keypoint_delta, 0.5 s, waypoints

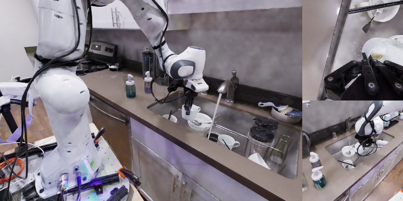R 200 431 683, 1 100 7, 43 -7 90, 5. Camera 468, 0 46 89, 100 1 0

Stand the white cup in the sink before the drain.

R588609458507500506501500496
